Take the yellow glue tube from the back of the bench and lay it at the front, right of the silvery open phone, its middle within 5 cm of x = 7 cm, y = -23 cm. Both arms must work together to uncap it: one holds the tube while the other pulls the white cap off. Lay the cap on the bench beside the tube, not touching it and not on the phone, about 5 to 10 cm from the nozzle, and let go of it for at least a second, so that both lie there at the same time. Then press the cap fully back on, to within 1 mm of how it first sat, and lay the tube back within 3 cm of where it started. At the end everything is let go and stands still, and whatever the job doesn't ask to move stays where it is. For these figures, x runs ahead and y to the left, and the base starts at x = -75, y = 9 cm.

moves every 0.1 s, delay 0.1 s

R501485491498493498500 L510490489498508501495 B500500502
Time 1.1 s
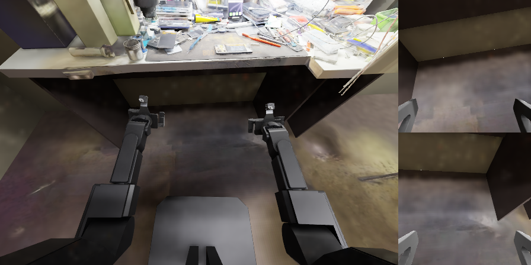C560 R577630343512556582599484497100e582601225 L444623350496551586599513497099e432602231

R500472480496485497500 L518481477496516503495
R507455476499482495493 L520470471498519504491
R507457473499482494493 L516468470498518505494
R503459473499482495492 L520468471498519505490
R503460474498482495500 L521468471498519504494
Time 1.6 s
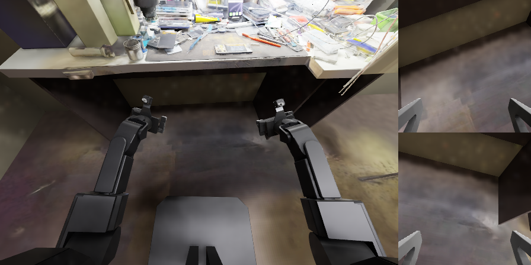C560 R577615333491562578594480527091e597595220 L456613338521559578593514465085e424600227

R505460474498482495494 L520470471498519504491
R505460474498482495500 L520471470498519505494
R505461473497482494494 L521471470498519505491
R504462473497482494500 L521471470498520504494
R504462474498482494493 L521471472498520504491
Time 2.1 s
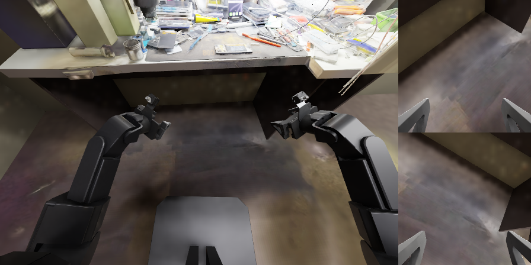C560 R579596321472568568579477557081e617581217 L468601322543565562575513435070e413595228

R504463474498481494500 L520470474498519505494
R504463474497481494494 L522468475499519504491
R505463476497482494500 L523469473499520504494
R505463476498482494494 L521471473498519505491
R505461477498482494500 L521471474498519505494e474473534
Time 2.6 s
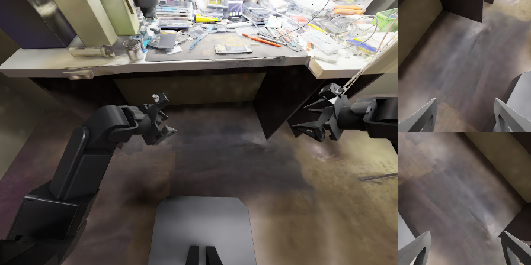C560 R581579308457575551555477581071e634559217 L480589307557572539548510413056e405588237

R505462477497482493494 L522471473499520503490e473469538
R504463477498482493500 L519473471499520506494
R503465476497482494494 L521474471498519505491
R503466474496481494500 L525472471498520503494e493472544
R503480486498489495500 L523474474498518502490e493469545
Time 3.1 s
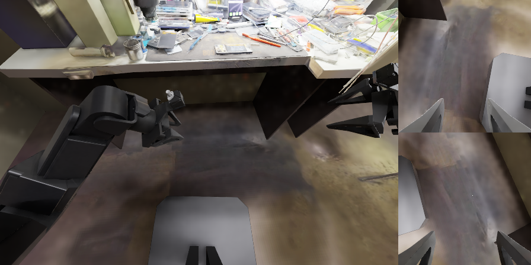C560 R582560296449581531523479595061e644536218 L492575293563576513515504401040e400578255

R503495497499498497500 L515480477499516504494
R497505498 L510486482499512503500
R497505497 L508493488499507501500e494479519
R497504498 L510491491500506500494e493475521
R497504498 L503493490500507503494
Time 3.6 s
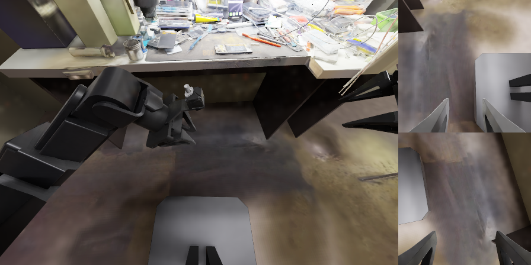C560 R583557295451582530521478595061e646528219 L498568285563578499496502400032e400568270

R498503498 L503493490499506502500
R499501499 L504494491499505501500e495478515
L505493492500504501500e494473517
L500495494501504503500
L499497493500503502500
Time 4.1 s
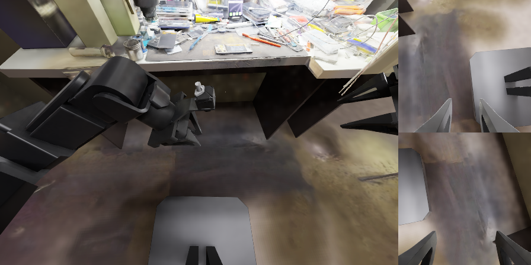C560 R583558295451582529521479595061e646528219 L501565282561579493487501401028e400559278

L501498493499503501500e495478510
L503496493499504500500e494472513
L496498498501502503500
L496501499
L497502497
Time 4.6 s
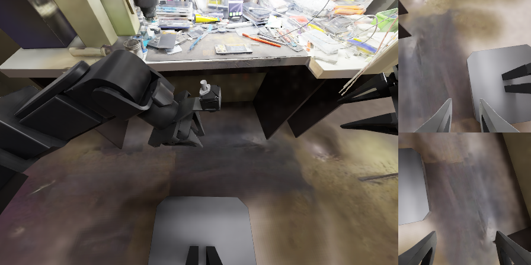C560 R583558295451582529521479595061e646528219 L502564280560579490483501401028e399552282

L497501498
L497501498
L497501498
L497501498
L498501499
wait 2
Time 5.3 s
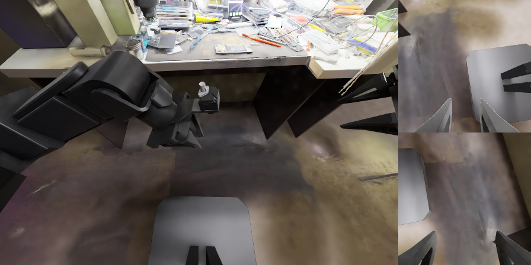C560 R583558295451582529521479595061e646528220 L501564280559580490483500401028e398552282

hold
B505499502
B510497504
B514495506
B518494507
B519493508
B520493507
B520492507
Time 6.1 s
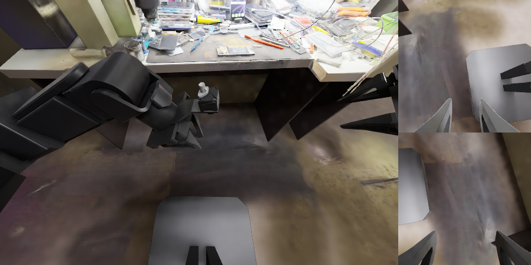C559 R581561301450582528520479596061e645532226 L500567285560580491485500401028e397555286

B520492507
B520492507
B520492507
B519492507
B519493507
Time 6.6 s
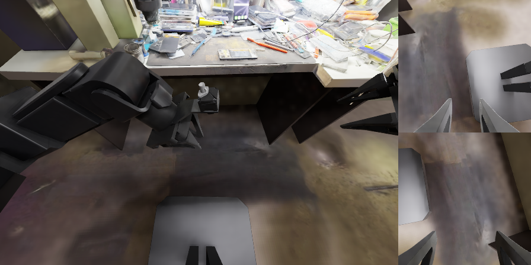C560 R580562299450582528520479596061e645532224 L499568283560580491485500401028e396556284

B519493507
B519493508
B520492508
B520492508
B520492507
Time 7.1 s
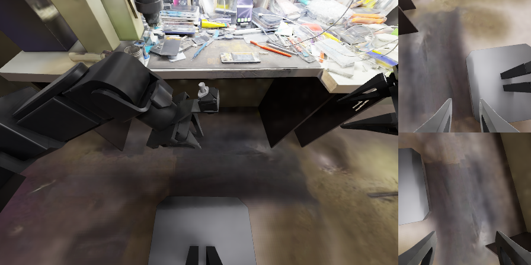C559 R582560300450582528519479596061e647530226 L501566283560580491486500401028e398554283

B520492507
B520492507
B519492507
B519492507
B519493507
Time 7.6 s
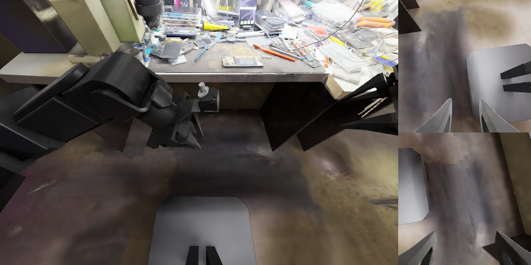C559 R583562300450582528520479596061e647533226 L502568284560580491485500401028e399556285

B519493507
B520493507
B520492507
B520492507
B520492507
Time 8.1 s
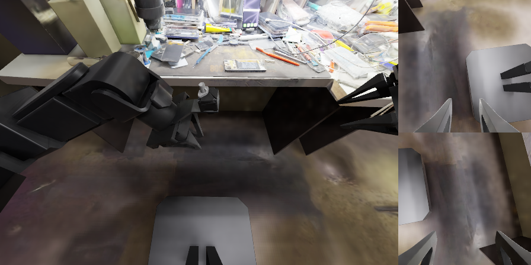C559 R583561300451582528520479596061e647531225 L502567284560580490484500401028e399554285

B520492508
B519492507
B519492507
B519492507
B519492507
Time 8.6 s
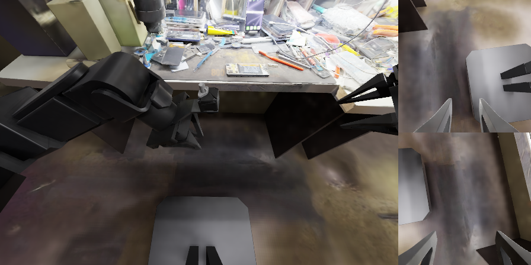C560 R582561300450582528520479596061e646531225 L501567284560580491485500401028e398554285

B520493507
B520493507
B520493507
B520492508
B519492508
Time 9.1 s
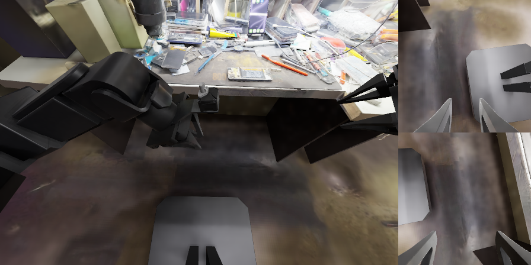C560 R581564298450582528520479596061e645535224 L500570282560580491485500401028e397558283

B519492507
B519492507
B519492507
B519492507
B520492507
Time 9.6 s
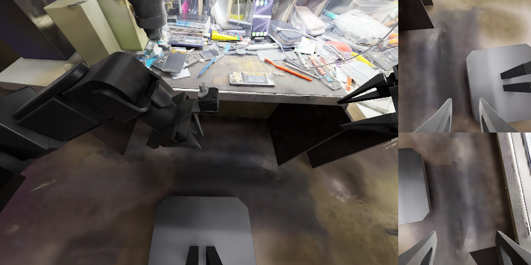C560 R584562299451582529520479596061e648532224 L503568283560580490484500401028e400556285

B520492507
B520492508
B520492508
B519492507
B519493507
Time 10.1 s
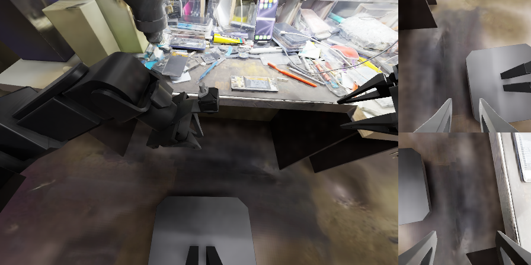C560 R584564301450582528519479596061e649535227 L503570285560580491485500401028e400558285

B519493507
B519493507
B519492507
B520492507
B520492507
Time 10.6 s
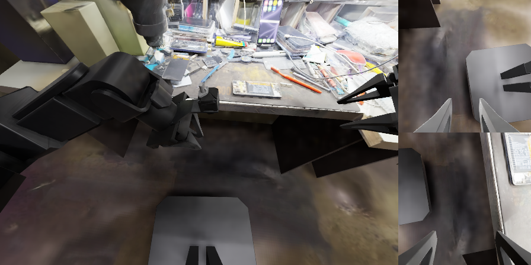C559 R581559300450582528520479596061e645530225 L500565284560580491485500401028e397553285

B520492507
B520492508
B519492507
B519492507
B519492507
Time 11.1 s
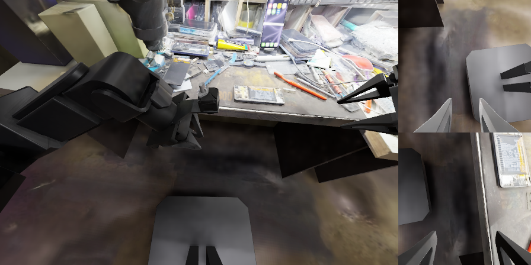C560 R581562299451582529521479596061e644532224 L500568284559580490484500401028e397556285

B519492507
B519492507
B519492508
B519492508
B520492507
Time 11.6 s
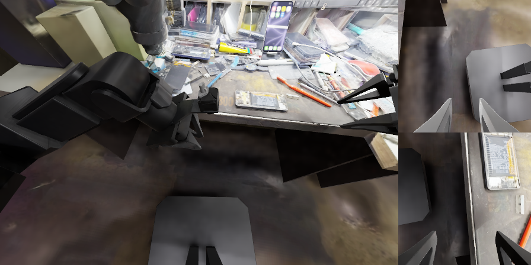C559 R583561301450582528520479596061e647532227 L501568285560580491485500401028e399555286

B520492507
B520492507
B520492507
B519492507
B519492507
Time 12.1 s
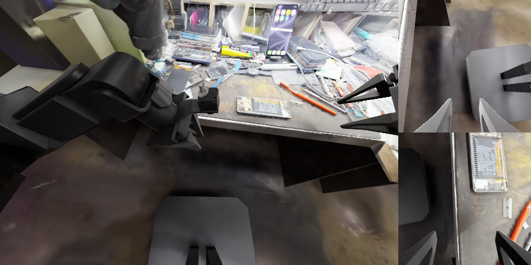C558 R583557302450582528520479596061e648528227 L502563285560580491485500401028e399551286

B519492507
B519493508
B515494505
B510496503
B505497502
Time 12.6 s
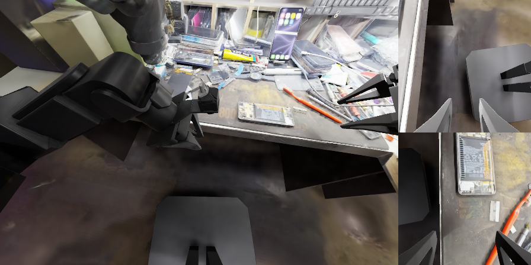C559 R584558294451582529522479595061e647529218 L503564280559580490483500401028e400552282

hold
hold
hold
R491500512
R482500524501500501500
R476496530502499503500
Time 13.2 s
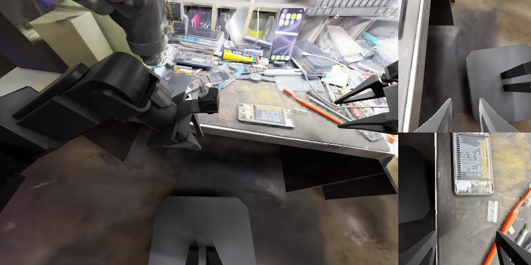C559 R581558297452583529521478595061e646531223 L503564279559580489483500402028e400552282

R477499530
R477499531
R477498531e489507538
R477498531e490500536
R482499532
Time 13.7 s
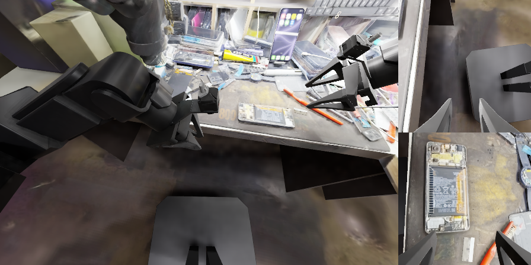C559 R571559311450582529521479595061e641540242 L503564279559580489483500401028e400552282

R478499533501501502500
R476501532e485502534
R479500532e486494533
R482497532
R478498532
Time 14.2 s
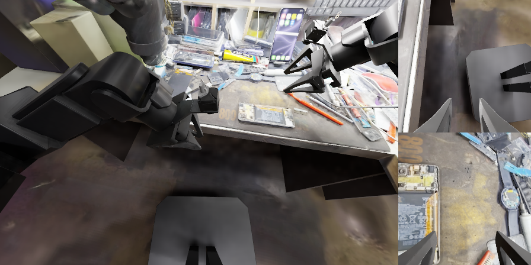C559 R561558326449581531523478595061e634540258 L503564279559580489483500402028e400552282

R476501532
R479499532500501502500e482492530
R480497533e483487529
R483499533
R480499533
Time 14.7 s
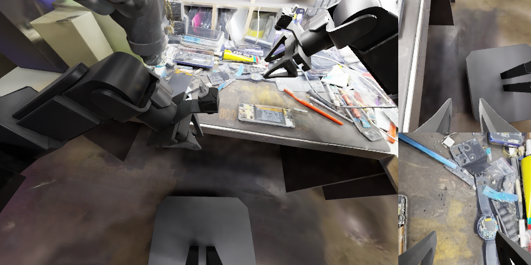C559 R551558341449580531523478595061e625539272 L503564279559580489483500402028e400552282

R478501532
R482500535
R486499533e479489523
R489500534e479488522
R494501534
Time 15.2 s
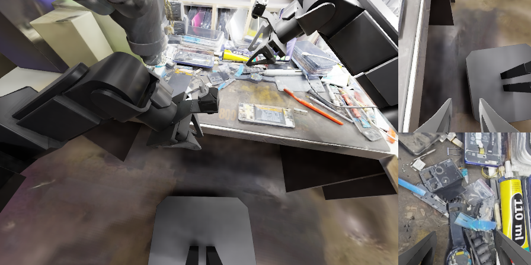C559 R543559354448580530522479595061e616538283 L503564279559580489483500402028e400552282

R494501532
R496501520
R499500517
R500500516
R498499517
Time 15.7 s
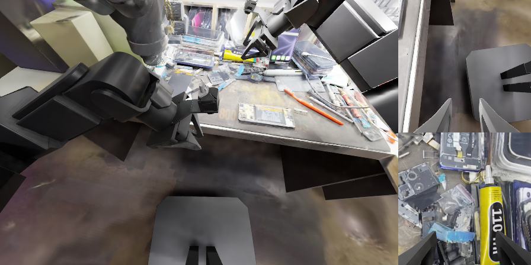C559 R541560365448580530523479595061e608535290 L503564279559580489483500402028e400552282

R498498514
R499499512
R499499511
R499499510
R499498510
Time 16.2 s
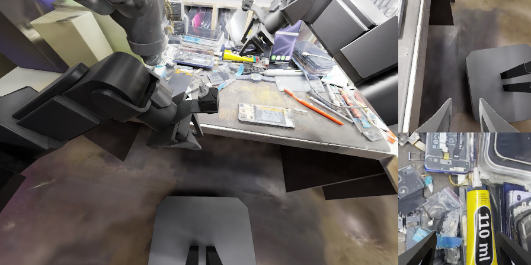C559 R541561370448580530523479595061e605533293 L503564279559580489483500402028e400552282

R499498510
R498498507
R499498504
R499498501
R499498502
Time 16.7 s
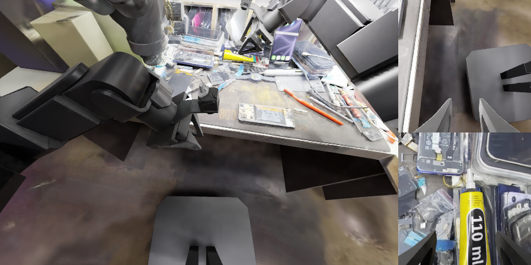C559 R541561372448580530524479595061e603532295 L503564279559580489483500402028e400552282

R499498501
R499498501
R499498501
R499498501
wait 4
R500505505500498501500
R499510510500497501500
R500514512499499501500
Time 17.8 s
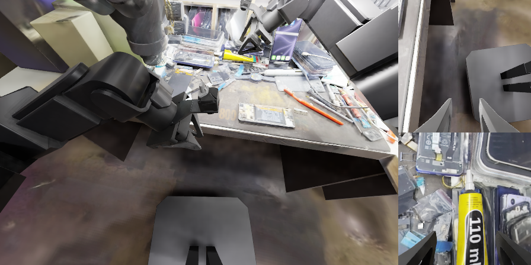C559 R540562374447579530520478595061e601531296 L503564279559580489483500402028e400552282

R500515509
R501515506
R500514503
R499513501
R499510500
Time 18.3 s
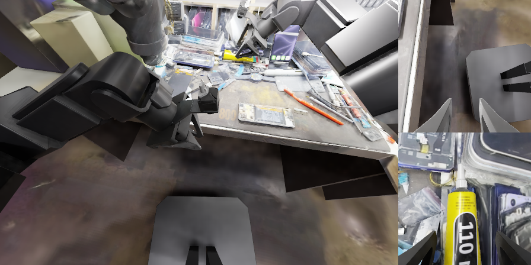C559 R540567378447579530521477595061e598531298 L503564279559580489483500402028e400552282

R500509500
R499510500
R499511500
R499512499
R499513499
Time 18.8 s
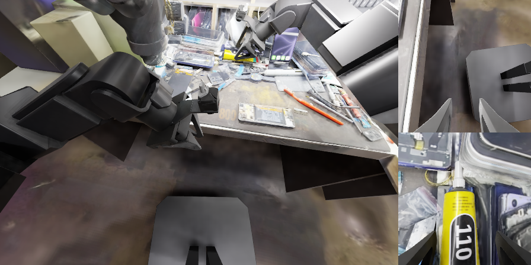C559 R540570379447579531521477595061e597531298 L503564279559580489483500402028e400552282

R500511498
R500509497
R500507496
R500507497
R499507497
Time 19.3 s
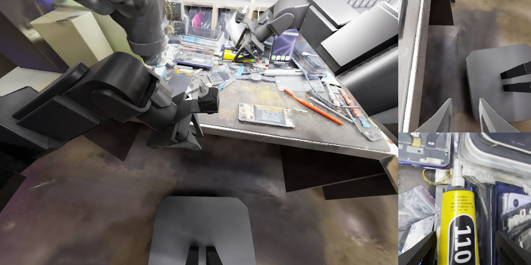C559 R540571379447579530521477595061e596531298 L503564279559580489483500402028e400552282

R500506497
R500503498
hold
hold
hold
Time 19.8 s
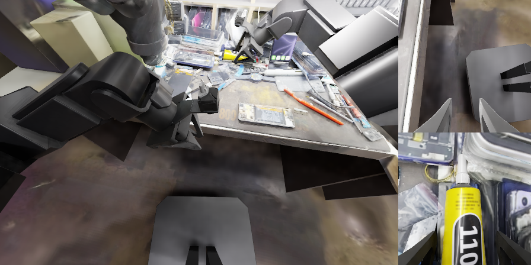C559 R540573378447579530521478595061e596532298 L503564279559580489483500402028e400551282

R500499499500499500488
R500500498500499500488
R500499499500500500460 Le496487503
R500500499500500500460 Le496487504
R499500499500500500461 L496500502
R499499499500500500461
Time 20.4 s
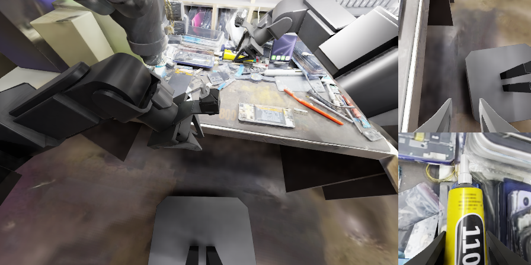C559 R540573378447579529520479596040e596532298 L503564279559580489482500402028e399550283

R499500499500499500461
R500494496
R503489495
R500478487 Le495484504
R499470481 Le495481505
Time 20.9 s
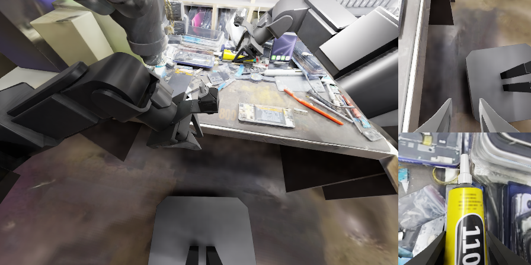C559 R539571375448581527521481596040e598533297 L503564279560579489483499401028e399548283

R498476485503499501490 L497501500
R494486479503498501490 L501501497
R493493470 L502500496
R491495460 L502500497e498486504
R494493474502498500490 L501500498e497483505
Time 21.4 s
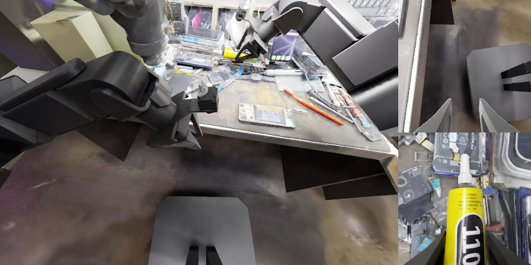C559 R537566363448581528522481596040e606538291 L503564278560579488483499402028e398544284

R497490474503498501490 L497499502
R502491470 L499499502
R505492460503498500490
R502496474
R509493479
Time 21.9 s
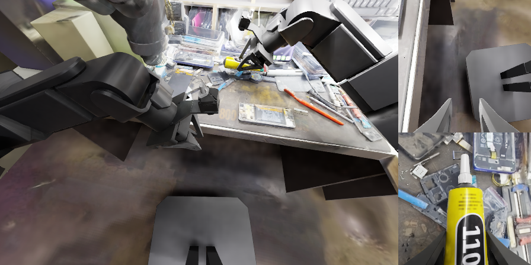C559 R537566349448581528520479596040e615542282 L503564279559580489482500402028e397541285

R520493479 Le498489502
R530493474502501500490 Le498488503
R521497482
R518496482 L515499503
R520493479501500501490 L530498506500501498500
